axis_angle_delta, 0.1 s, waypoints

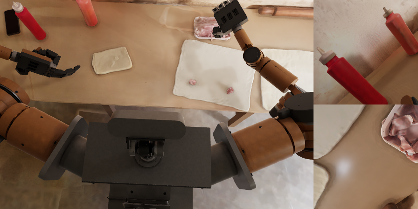R 675 -347 74, 21 -28 -94, -95 15 -26, 46, tips -95 -75 148, -100 -120 151, -77 -139 150, -37 -90 42, -19 -109 35. L 432 519 115, 93 1 -36, 1 -100 0, 151, tips -94 46 167, -184 208 115, -159 231 111, -37 91 43, -19 109 35. Camera -147 -21 1189, 30 1 -95, 5 -100 1

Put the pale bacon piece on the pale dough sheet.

right position: 2.7 -2.4 -1.8; rotation: 0.80 0.60 0.07 0.2; gripper: 4.4; thumb: 0.1 0.0 0.0; index: 0.0 0.0 0.0; middle: -0.1 -0.1 0.0; ring: 0.0 0.0 0.0; little: -0.1 0.0 -0.1
left thumb: 0.0 0.0 0.0; index: 0.1 -0.1 0.1; middle: 0.0 0.0 0.0; ring: 0.0 0.0 -0.1; little: 0.0 0.0 0.0
